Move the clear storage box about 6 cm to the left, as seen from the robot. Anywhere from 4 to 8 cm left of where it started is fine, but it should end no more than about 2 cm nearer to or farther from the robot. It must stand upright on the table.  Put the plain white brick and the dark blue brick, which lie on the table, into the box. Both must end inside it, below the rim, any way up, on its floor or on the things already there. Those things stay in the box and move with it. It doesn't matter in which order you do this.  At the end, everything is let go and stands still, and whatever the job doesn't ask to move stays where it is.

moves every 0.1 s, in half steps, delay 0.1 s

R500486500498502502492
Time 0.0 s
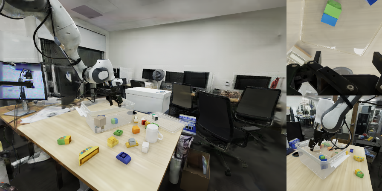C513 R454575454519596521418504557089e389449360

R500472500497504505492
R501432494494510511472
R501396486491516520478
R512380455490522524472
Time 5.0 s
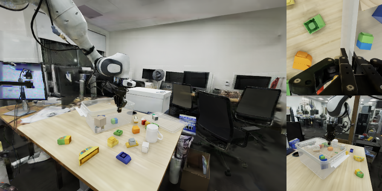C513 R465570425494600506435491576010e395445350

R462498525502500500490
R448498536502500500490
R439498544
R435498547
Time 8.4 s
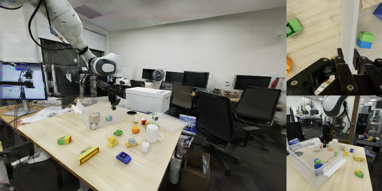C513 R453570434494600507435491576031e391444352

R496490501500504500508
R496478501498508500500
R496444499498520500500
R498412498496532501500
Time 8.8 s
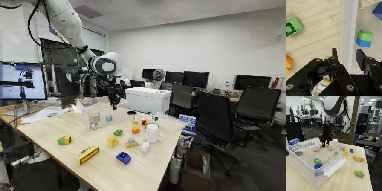C513 R453567434494600507437491577039e390442350

R503400485496538499500
R509400472496540499500
R522438435496542499507
R533476404496546501507
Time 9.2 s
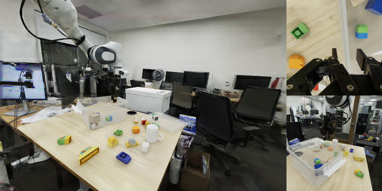C513 R456552430496600507452492587041e387438345

R545516368496554501508
R551538346496560501500
R556544339498566498505
R556546339497566496500
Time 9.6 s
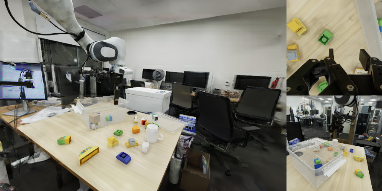C513 R464555408496600504477496597049e386435338

R554542343499568496506
R557542345499566496500
R559540345499566496506
R561540346499566496500
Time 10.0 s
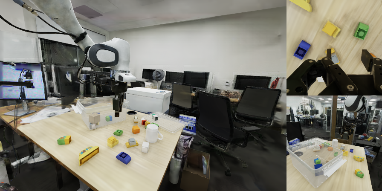C513 R474562382498600502509499600056e387433333

R554548366499564496500
R550558383499560496500
R537574426499552496500
R531588458499544496500
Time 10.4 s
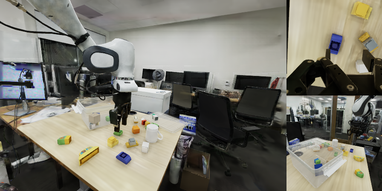C513 R480568360498600500537500593059e390434330

R523582490499534496500
R519570505499526496500
R518546511501518496500
R517526515501512496500
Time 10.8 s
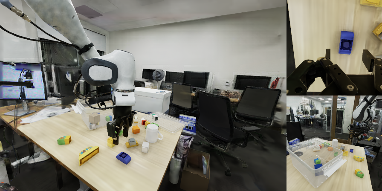C513 R481577356498600499548502588059e394436333

R517514517503508495500
R518508519503508495500
R516508519503506495500
R515508517503506495500
